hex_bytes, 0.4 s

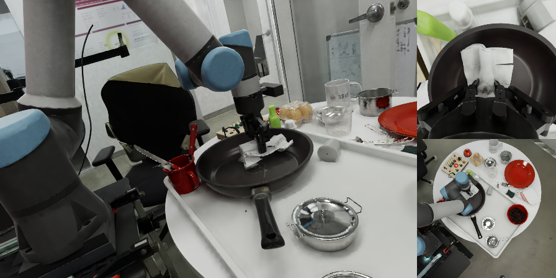R 65 291 621, 0 100 1, 28 0 -96, 28. Camera 350, -10 35 93, 96 28 0

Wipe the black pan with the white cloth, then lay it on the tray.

839A17807800800800FFC
